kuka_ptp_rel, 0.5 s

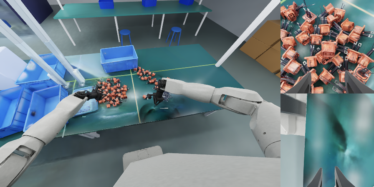R joints -53 -45 83 82 -8 -30 75, 497 -179 118, -36 24 -90, 93 7 -36, 17. L joints 38 51 -59 -73 39 16 32, 677 276 147, 46 -57 -69, -79 -61 -2, 46. Torso joints -182. Base. Head -12 57. Camera 170 45 852, 53 -12 -84, -20 -98 2

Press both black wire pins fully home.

R: GRIP(17.7)
L: PTP_REL {A1 0.00, A2 -0.16, A3 -0.02, A4 0.00, A5 -0.26, A6 0.06, A7 0.19}
L: GRIP(47.0)
